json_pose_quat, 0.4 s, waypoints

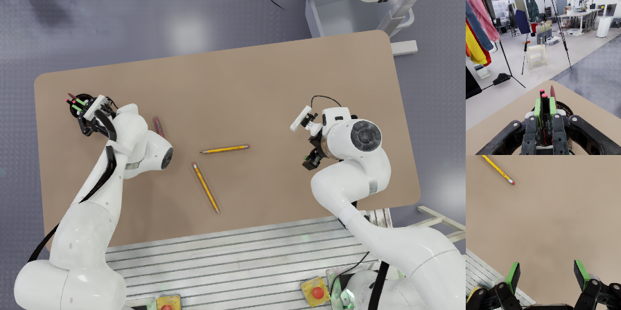R 459 -267 166, 12 13 -98, 71 -71 0, 80. L 690 409 133, 62 74 -25, 77 -64 0, 10. Camera 253 5 1494, 16 -2 -99, -14 -99 0
{"right": {"position": [0.459, -0.267, 0.166], "rotation": [0.035, -0.920, -0.382, -0.081], "gripper": 0.080}, "left": {"position": [0.690, 0.409, 0.133], "rotation": [0.259, -0.716, -0.334, -0.556], "gripper": 0.010}}

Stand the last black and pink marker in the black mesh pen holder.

{"right": {"position": [0.459, -0.266, 0.166], "gripper": 0.081}, "left": {"position": [0.688, 0.407, 0.125], "rotation": [0.260, -0.715, -0.334, -0.556], "gripper": 0.025}}
